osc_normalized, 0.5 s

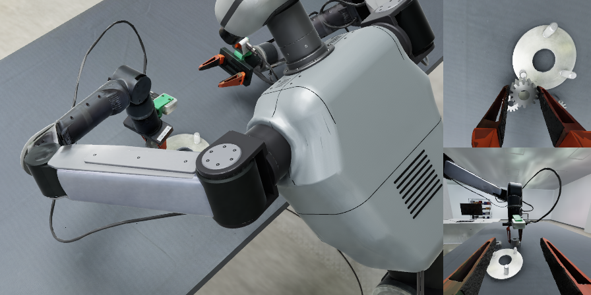R 384 -137 150, 13 97 22, 99 -13 0, 63. L 397 56 62, 2 -21 -98, -99 -12 0, 42. Camera -390 706 1218, 43 -49 -76, -75 -66 0

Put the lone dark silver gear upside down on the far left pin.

[0.000, 0.000, 0.000, 0.000, 0.000, 0.000, -0.36, 0.006, -0.090, -0.031, 0.000, 0.000, 0.000, 1.00]
